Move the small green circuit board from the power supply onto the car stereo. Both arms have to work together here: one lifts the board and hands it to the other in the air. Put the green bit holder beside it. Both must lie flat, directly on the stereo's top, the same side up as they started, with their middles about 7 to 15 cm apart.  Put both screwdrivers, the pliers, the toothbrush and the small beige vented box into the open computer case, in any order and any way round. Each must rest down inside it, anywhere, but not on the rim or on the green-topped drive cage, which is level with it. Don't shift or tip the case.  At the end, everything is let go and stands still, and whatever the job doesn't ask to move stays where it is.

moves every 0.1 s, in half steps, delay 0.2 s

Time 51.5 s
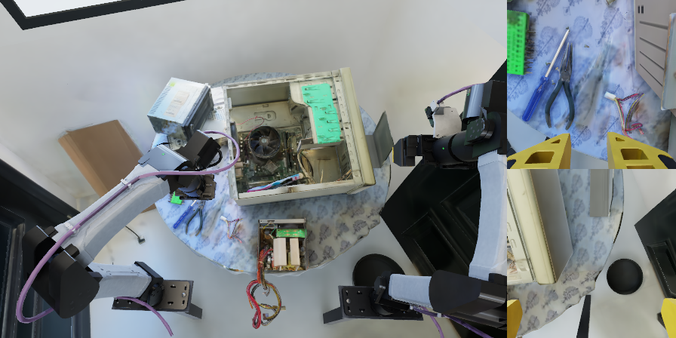C559 R597642341500589546600501499093 L465678337503596527600498497020

L484536501502484499500
L489540504501486497500
L485552499498486501500
L487550498496486501500
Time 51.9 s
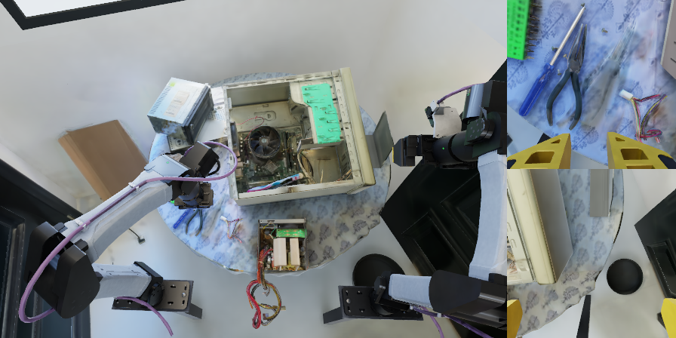C559 R597642341500589546600501499093 L461688334500597523600499505020

L492532503500490500500
L492526503500490500500
L492522503500490500500
L491524499498490501500
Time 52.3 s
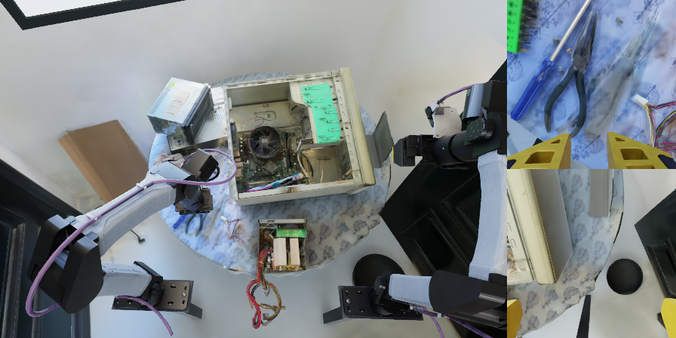C559 R597642341500589546600501499093 L460696334498598520600500508020

L490524497499492503500
L490520497499492503500
L491518499499492503500
L491518499499492503500
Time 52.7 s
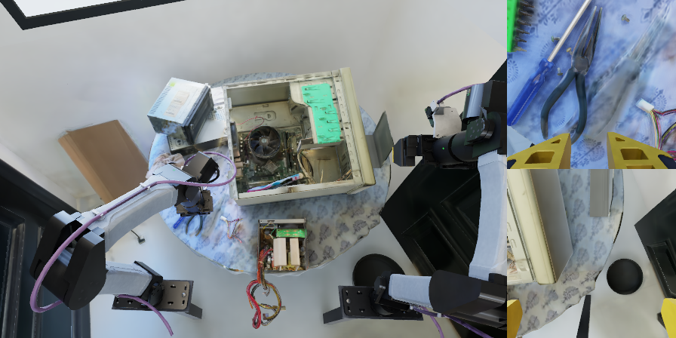C559 R597642341500589546600501499093 L459699334498598518599500510020

L489518498499492503500
L490512495499492503500
L490506497501494502500
L493502498501494502500
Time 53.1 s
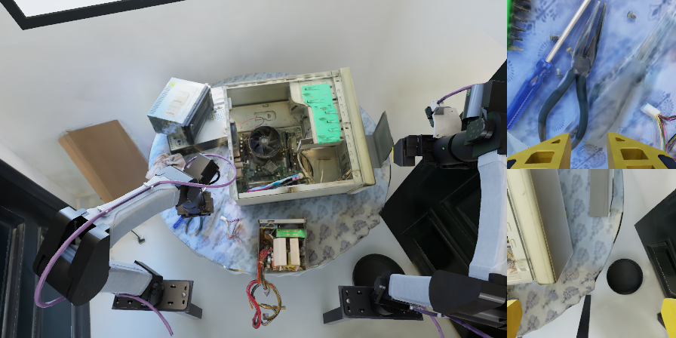C559 R597642341500589546600501499093 L459702334497598517599501511020

L492502496
L490500497
L490502495
L492500496
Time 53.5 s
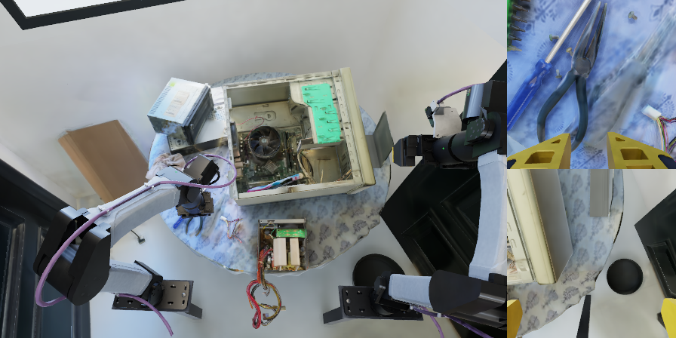C559 R597642341500589546600501499093 L459703334498598518599500512020

L492500496
L496498499
L496498499
L496498499
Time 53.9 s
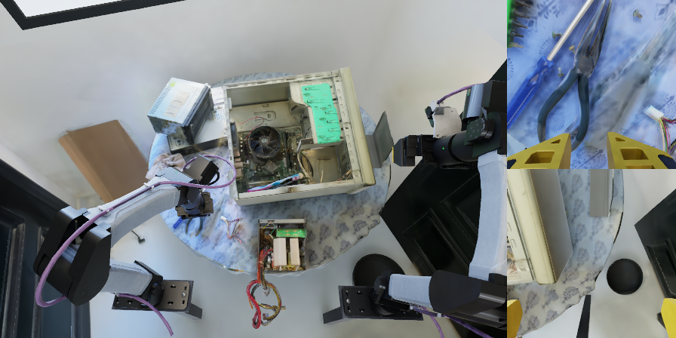C559 R597642341500589546600501499093 L459703333497599517599500514020

L496498499
L496498499
L496498501
hold
hold
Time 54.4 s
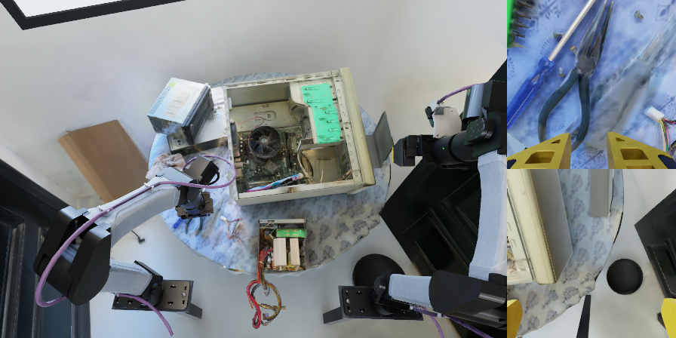C559 R597642341500589546600501499093 L458703333497598517599501514020

hold
hold
L499520498
L499542496
L499554498499502498500
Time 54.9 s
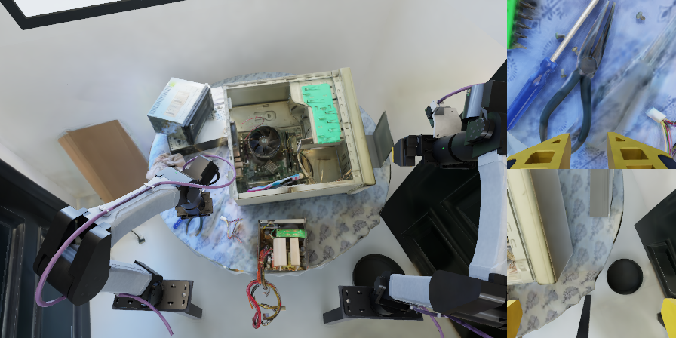C559 R597642341500589546600501499093 L458703333496598517599501514020

L504552507
L510546516503502497500
L512542515503504497500
L512534515503504497500
